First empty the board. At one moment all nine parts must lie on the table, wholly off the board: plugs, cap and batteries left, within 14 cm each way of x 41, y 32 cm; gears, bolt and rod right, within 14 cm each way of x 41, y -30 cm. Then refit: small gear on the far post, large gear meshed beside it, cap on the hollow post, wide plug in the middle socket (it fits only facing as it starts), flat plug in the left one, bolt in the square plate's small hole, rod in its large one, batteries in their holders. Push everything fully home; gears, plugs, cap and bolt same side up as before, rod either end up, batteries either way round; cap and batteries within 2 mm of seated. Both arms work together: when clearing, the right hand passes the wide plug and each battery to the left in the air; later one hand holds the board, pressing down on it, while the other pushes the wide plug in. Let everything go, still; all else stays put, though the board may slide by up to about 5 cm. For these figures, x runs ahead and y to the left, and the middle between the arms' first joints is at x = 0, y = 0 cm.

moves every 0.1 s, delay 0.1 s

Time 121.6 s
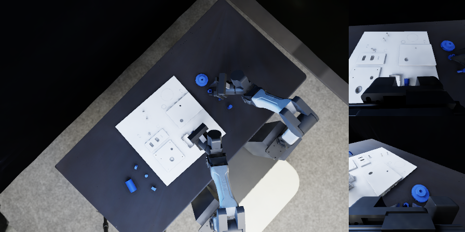C585 R542855314414551508510501600037 L524851259451570552573501568011

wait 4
L500503499
L500505498
L500507498
L500508498
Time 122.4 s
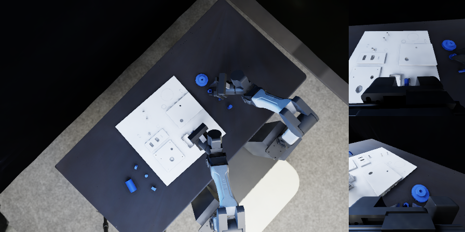C585 R542855314414551508510501600037 L524851260450570552573501568011

L501509497
L501510496
L501509495
L501508494
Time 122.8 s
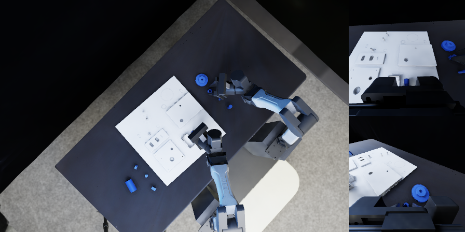C585 R542855314414551508510501600037 L524852260450569552573501568011

L502507493
L503507492
L503507491
L503507490
L502506493
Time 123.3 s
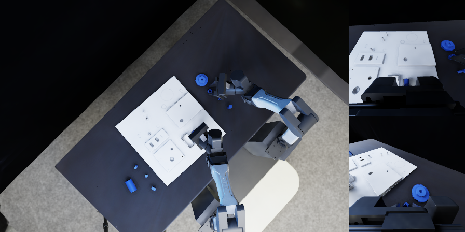C585 R542855314414551508510501600037 L524852261450569552573501568011

L502506497
L501507497497500497490
L500508497496500496490
L500506500496500495490
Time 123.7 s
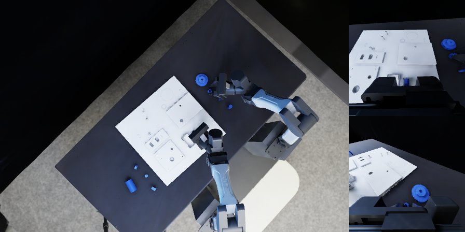C585 R542855314414551508510501600037 L525853260450571550573503568011

L500506502496501494490
L501507502496501493490
L500508502497500492490
L501509498497500492490
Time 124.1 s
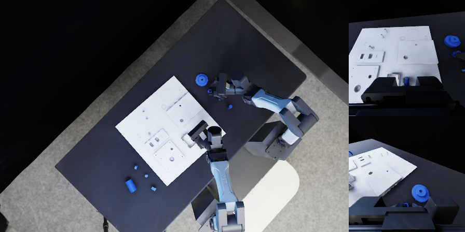C585 R542855314414551508510501600037 L524853260452575546573505568011

L501510495497500492490
L502509495498501493490
L502508497499501494490
L502506498499501495490
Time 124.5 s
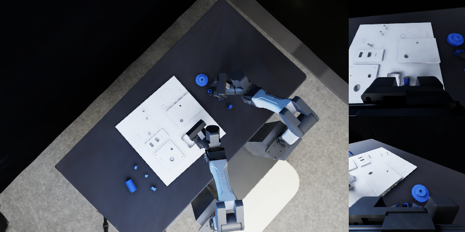C585 R542855314414551508510501600037 L524854259454577544573504569011

L502506498499501496490
L502505498500501496490
L502505498500501496490
L502505498499501496490
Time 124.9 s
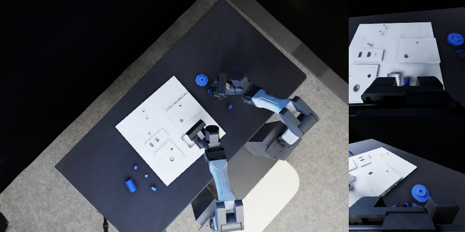C585 R542855314415551508510501600037 L524855259455578544573503569011

L502505498499501497490
L502504498
L502503498
L502503498
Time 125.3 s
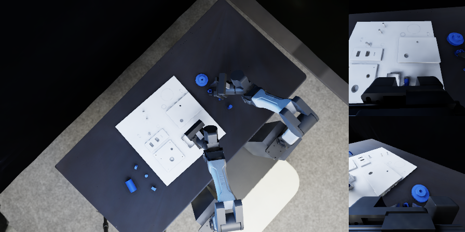C585 R542855314415551508510501600037 L524855259457578544573502568011

L502503498
L502503498
L502502498
L502502498
L502502498
L501503498
L501502498
L501502498
L501502498
L500502498
L500502498
L500502498
R500500500500500500469 L500501499500500500514
R500500500500500500469 L500499500500500500507
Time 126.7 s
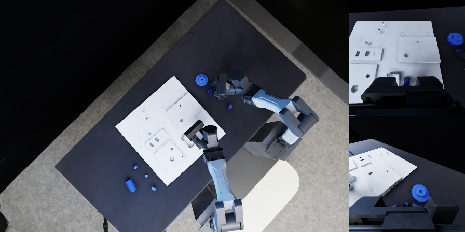C585 R542855314415551508510501600023 L524855259457579544573501568012

R500500500500500500484 L500500500500500500511
R500500500500500500495 L496495502
R500500500500500500495 L495493504502498503500
R500500500500500500495 L493492504502498504500
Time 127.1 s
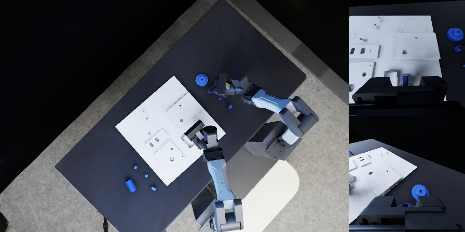C585 R542855314415551508510501600012 L526857258461581544574500567024

L493492504502497504500
L493492504502497504500
L492480509504497504500
L492468514507498504500
R497486503502500502490 L493456516508498504500
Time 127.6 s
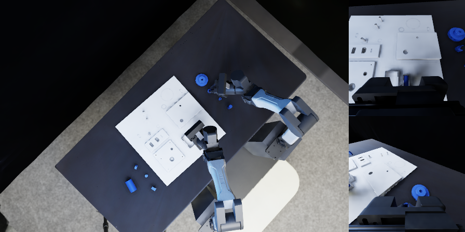C585 R542855314415551508510501600012 L526857257460582542574501568024

R494472507504500504490 L493445517509499504500
R491451509506500506490 L489453501506499503528
R488429512509500509490 L486464486504500503528
R483435509507500507490 L474474473503502502516
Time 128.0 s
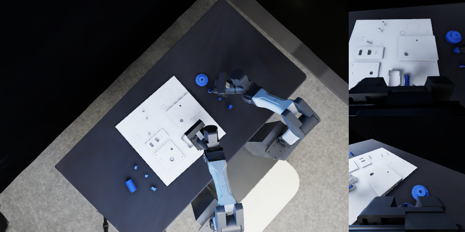C585 R541848315414551508510501600012 L525849257460581542574501568055

R482454504503499503490 L461484461502503502500
R467480495499499499490 L447489457502505502500
R453495492497499497490 L440487461503508502500
R432498488499498499490 L434485461503510502500
